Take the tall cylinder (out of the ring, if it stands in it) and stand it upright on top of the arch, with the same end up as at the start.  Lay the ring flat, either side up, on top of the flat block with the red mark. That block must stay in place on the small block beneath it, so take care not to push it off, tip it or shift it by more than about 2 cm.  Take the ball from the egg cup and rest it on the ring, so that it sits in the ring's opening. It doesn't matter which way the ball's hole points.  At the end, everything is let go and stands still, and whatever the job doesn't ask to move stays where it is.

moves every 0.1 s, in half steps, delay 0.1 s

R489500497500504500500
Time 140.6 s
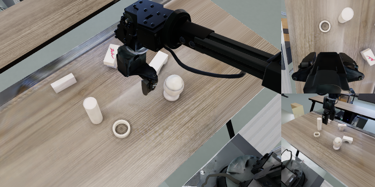C563 R497608312500600491567493426056

R477504492499510498500
R457504485503520497500
R440506479503528497500
R436508478503530497500
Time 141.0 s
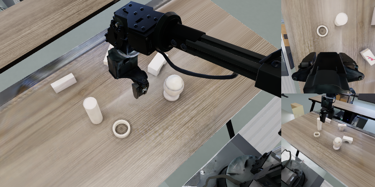C563 R492608310500600491557493418056

R437510480505532497500
R437510482505532497500
R441512483506528498500
R460510488504516499500
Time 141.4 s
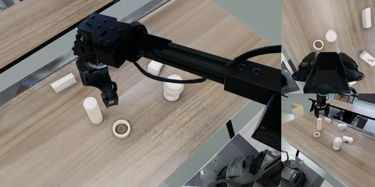C563 R481608306500600495534495406056

R471518491503512497500
R474522495503514497500
R475524492501510498500
R480520495502508499500
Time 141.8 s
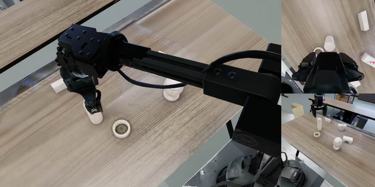C563 R475611304501600497524497403056

R483514498502506499500
R490516501
R494518500
R498520501
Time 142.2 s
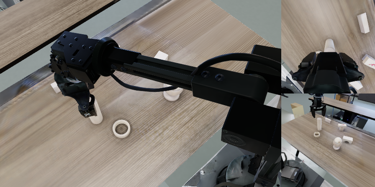C563 R472613304501600498521498402056

R500522500
R500518500
R500514500
R504512499
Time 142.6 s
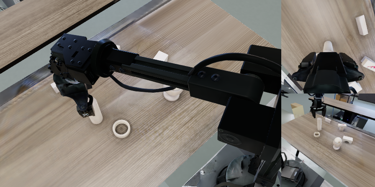C563 R471614304499600499521499402056

R502510499
R502510499
R501510498
R502508499
R502504499
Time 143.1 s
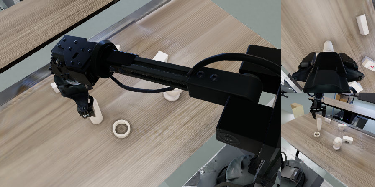C563 R472615304500600499521499402056

hold
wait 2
R503516505
R507530511
R508540508
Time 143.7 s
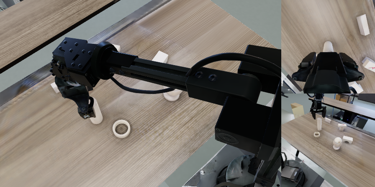C563 R471617304500600499521499402056

R505540505
R502528501
R502514501
R501504504500500500460
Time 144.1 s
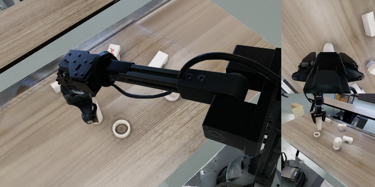C563 R472623304500600499521499402056

R502500501500500500460
R502500501500500500460
R502500501500500500471
R502500501500498500471
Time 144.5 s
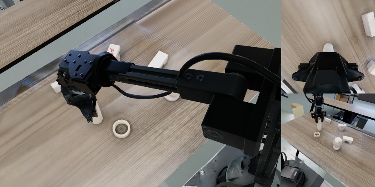C563 R472624304500600499521499402030

R501500502500500500471
R499488502501500502490
R497474503501500504490
R497452503
R497434503
R497450503
R495472503
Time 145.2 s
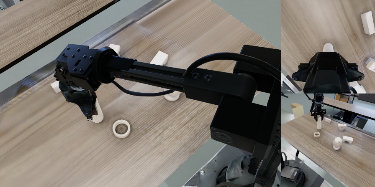C563 R472618304501600499521498402030

R499488502
R499490502
R496488501
R499490502
R499492502
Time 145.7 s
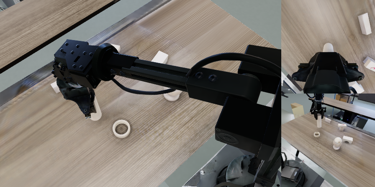C563 R472617304500600499521499402030

R499494502
hold
hold
hold
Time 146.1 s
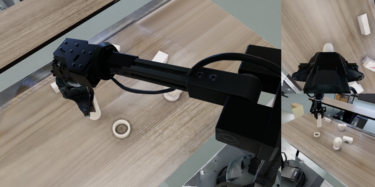C563 R472616304500600499521499402030

R511498509500502500490
R519494518500506500490
R536494532500516500490
R548496541499522498490
R554496546499526498490
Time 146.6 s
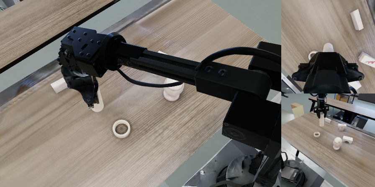C563 R475613309498600500515501401030

R554498546498528499490
R553496544498530499490
R556498545497534497490
R556498545497534497490
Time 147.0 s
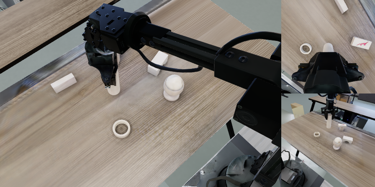C563 R485612319498600501498501400030

R555498543498534499490
R553496544498536499490
R553496544499536498490
R554500546498534499490
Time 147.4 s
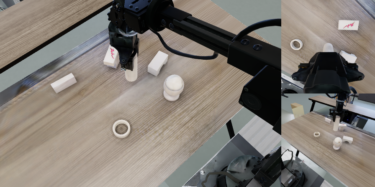C563 R496611328499600500475499403030

R554500546498532499490
R552502546498530499490
R545504544499526498490
R531508529498518499490
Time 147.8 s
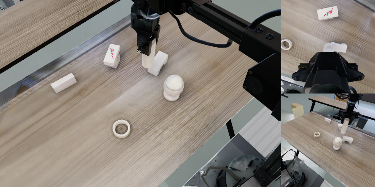C563 R506609337499600500457499410030

R522516521498514501490
R521520517498512499490
R520522520498512499490
R515520517498510499490
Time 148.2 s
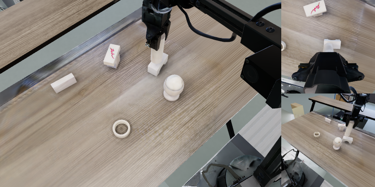C563 R511611341500600498450498414030

R509516512500508500490
R504516507
R499520504
R501526502
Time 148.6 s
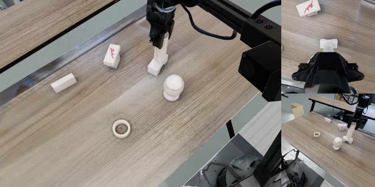C563 R513612343500600499447499415030

R500526500
R500522500
R501518498
R499514498
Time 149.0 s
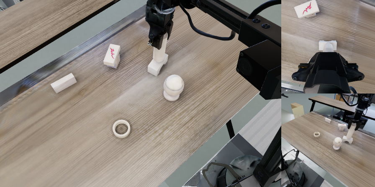C563 R512614344499600500447499415030

R499514498
R500512500
R500512500
R501508498
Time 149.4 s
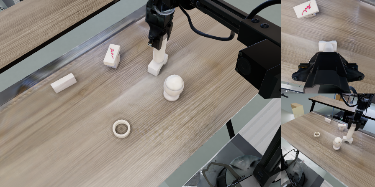C563 R512615344499600500446499416030

R499506498
hold
hold
hold
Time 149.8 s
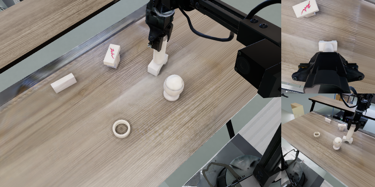C563 R512616343499600499446499416030

hold
R500502500
R502508499
R500504500500500500515
R499502498498500501515
R500500500500500500513
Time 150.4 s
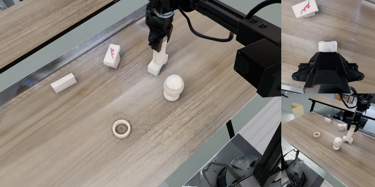C563 R512616343499600499446499416036

hold
hold
hold
hold
R502486499500500500512
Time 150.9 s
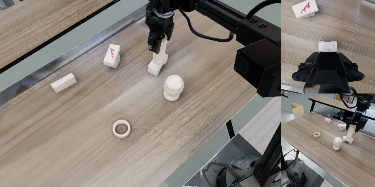C563 R512616343499600499446499416044

R500470500500500500512
R499448498500498500507
R498430494
R484436478
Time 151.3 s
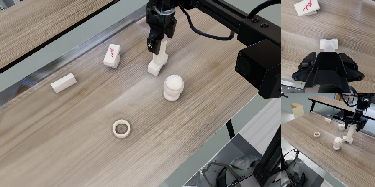C563 R513612342500600497446498416055

R473456455502496501500
R472480441
R465498433499492498500
R465510433499490498500
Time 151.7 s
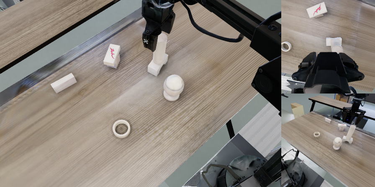C563 R509605336499600499445499416055

R466514435500492500500
R464518437501492502500
R466520437500492500500
R467520439502492499500
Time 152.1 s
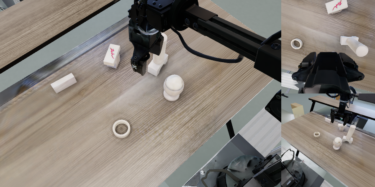C563 R503609324500600498448498414055

R466522437502490499500
R469524438501492502500
R469526438501492502500
R470530442500492500500
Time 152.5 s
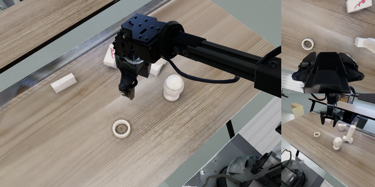C563 R497615312500600498451499413055

R470532442500492500500
R470538444500492500500
R476540450500492500500
R487530466499494498500
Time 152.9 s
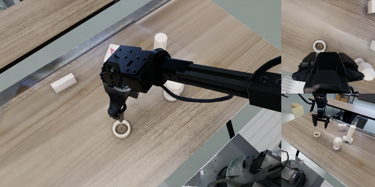C563 R491621302499600500454499411056

R492530479
R494532485
R496532485
R496526486498496499500
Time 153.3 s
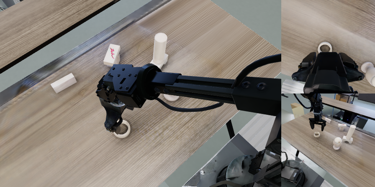C563 R489627299499600499455499411056

R497520488
R498518492
R497516495
R499516496
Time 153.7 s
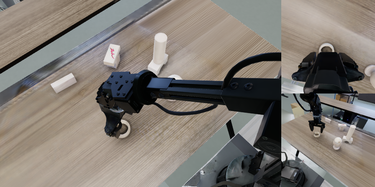C563 R489630298499600499456499410056

R501516496
R500516494
R500512494
R499506496
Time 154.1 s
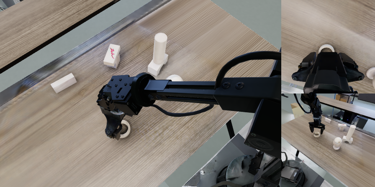C563 R489633298500600499456499410056

R499502496
R499500496
hold
R499500496
R499500496
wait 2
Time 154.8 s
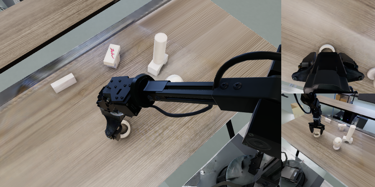C563 R489633297500600499457499410056

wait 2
R498510499
R496520499
R499528498
R501528498
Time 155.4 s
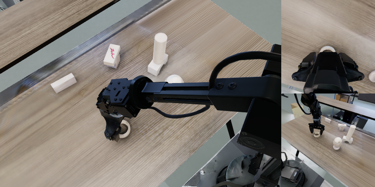C563 R488636297499600499457499410056

R503520497
R501512498
R500504500500500500460
R500502500500500500460
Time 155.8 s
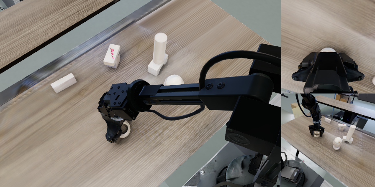C563 R488639297500600499457499410049

R500502500500500500460
R500502500500500500460
R498500501500500500460
hold
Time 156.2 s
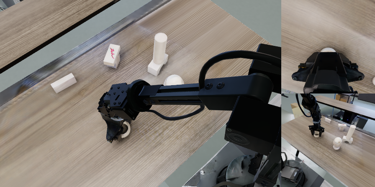C563 R488639297499600499457499410042

R498492501
R495484503502500501490
R495464503
R497450503
R498460501
R495478503
R497492503
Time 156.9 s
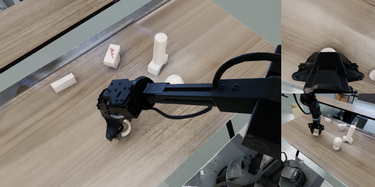C563 R489634296499600499457499410042

R499492502
R499492502
R498494501
R497496503
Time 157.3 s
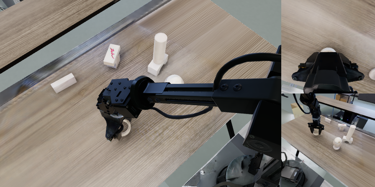C563 R489634296499600499457499410042

hold
hold
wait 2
R500496515
R499492527
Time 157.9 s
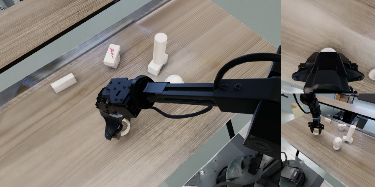C563 R488633297499600499457499410042

R495488549
R495486566
R496488576
R497490573
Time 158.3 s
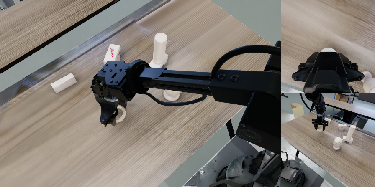C563 R486629305498600500458499409042

R497490573
R501490572
R499490575
R498490575
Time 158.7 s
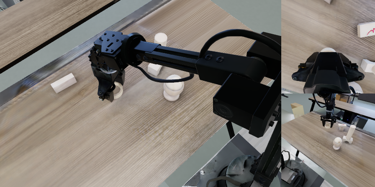C563 R484626318498600500457499409042

R499494573
R499494575498502499490
R499498575
R500500568
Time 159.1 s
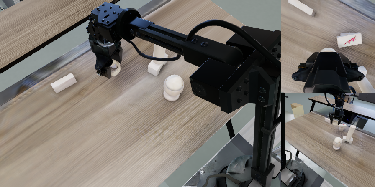C563 R482622332498600499457499410042

R502506547
R502512537
R503516534
R503518532
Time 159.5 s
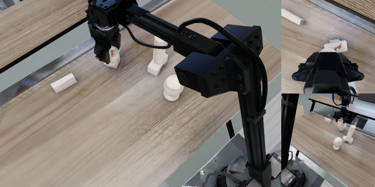C563 R481622341498600500457499410042

R503516528
R506512521
R505516511
R506520507
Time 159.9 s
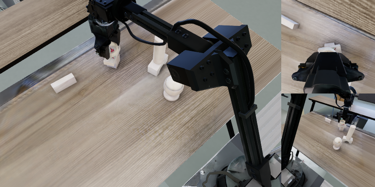C563 R481624345498600499457499410042

R505522505
R505524505
R505522503
R505516505
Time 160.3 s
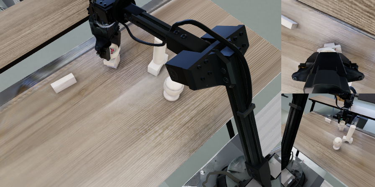C563 R481625345499600499457498410042

R503512505
R503510505
R505510503
R505510505
R505510505
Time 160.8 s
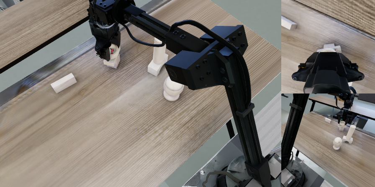C563 R480626346499600499457499410042

R505508503
R505506503
hold
hold
